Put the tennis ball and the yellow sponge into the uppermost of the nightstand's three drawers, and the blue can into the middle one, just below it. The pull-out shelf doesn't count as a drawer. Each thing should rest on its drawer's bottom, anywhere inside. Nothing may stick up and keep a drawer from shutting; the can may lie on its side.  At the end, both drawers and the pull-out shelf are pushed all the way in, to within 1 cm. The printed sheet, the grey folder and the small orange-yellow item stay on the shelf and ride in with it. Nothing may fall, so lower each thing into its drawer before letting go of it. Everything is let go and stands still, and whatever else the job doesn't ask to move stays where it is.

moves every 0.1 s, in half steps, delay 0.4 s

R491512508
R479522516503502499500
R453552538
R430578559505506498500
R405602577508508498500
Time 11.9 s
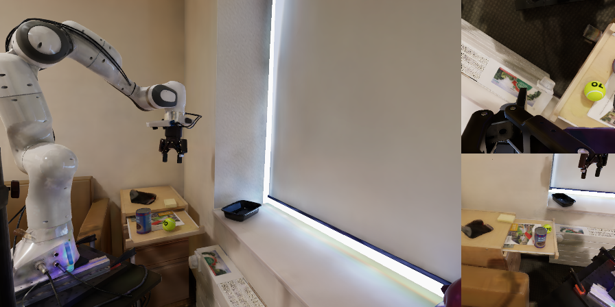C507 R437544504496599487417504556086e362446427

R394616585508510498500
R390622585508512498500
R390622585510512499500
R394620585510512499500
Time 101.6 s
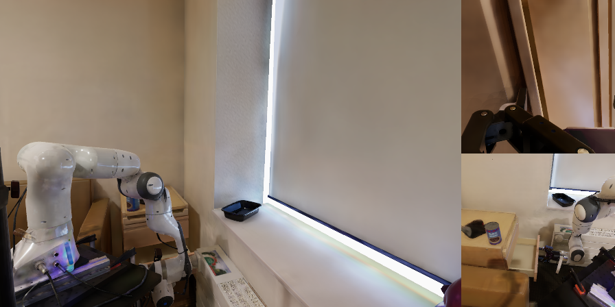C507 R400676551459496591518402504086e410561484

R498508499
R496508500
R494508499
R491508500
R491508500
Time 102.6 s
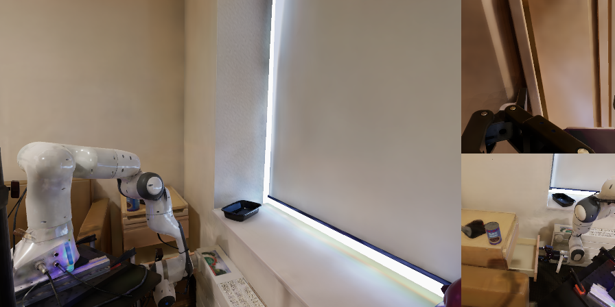C507 R401676551459497591518402504086e410561484

R482392499435500537500e511282554
R453356522431500548500
R426330534430500555500
R400322542438502557500
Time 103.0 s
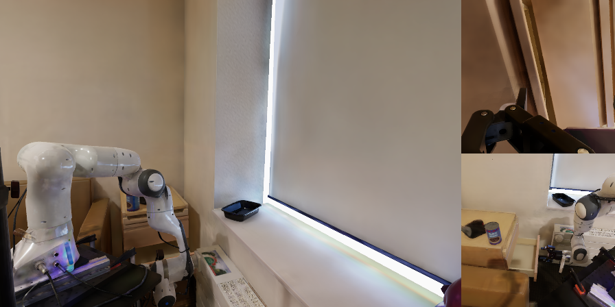C507 R403676547460503591521403512086e411555485

R384324542443502555500
R382332541449504554500
R388338542452508553500
R396342545454510552500
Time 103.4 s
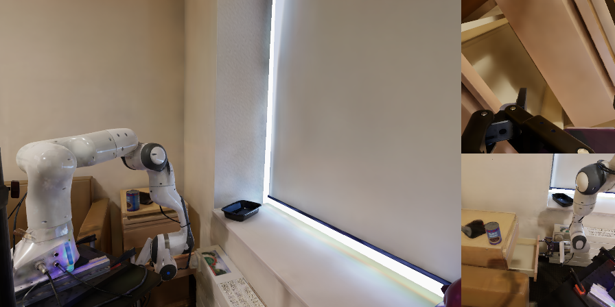C507 R402660553459520589544419538086e411529491

R402344548455512550500
R404352551455512550500
R407358555456512549500
R415394557459512544500
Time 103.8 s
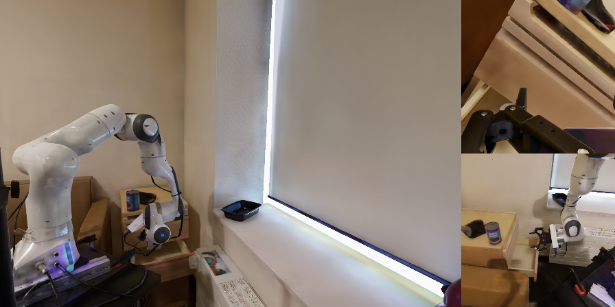C507 R387637564453528584565446554086e401501493

R421428559464510539500
R440466544473508528500
R460494535479506520500
R481508521487506511500
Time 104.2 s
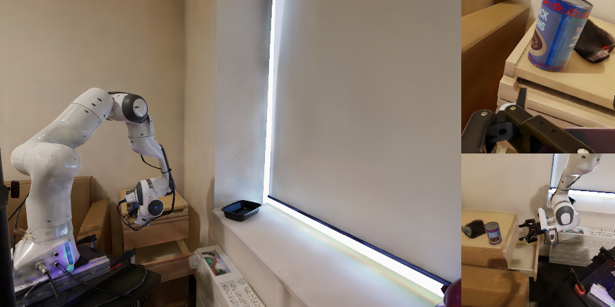C507 R373616575449531580578478558086e391483488

R495512513493504505500
R500512509e510510503
R501512507
R500512509
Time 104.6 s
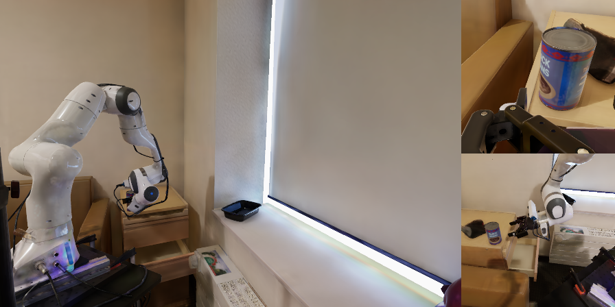C507 R364608581446534577582498557086e385476486

R501510507
R501510507
R502508505
R502506504
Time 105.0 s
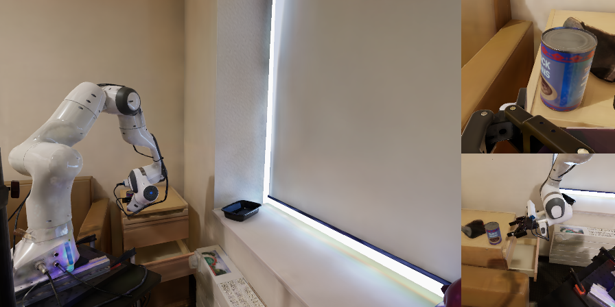C507 R363608582447534577582500557086e385477486

hold
hold
hold
hold
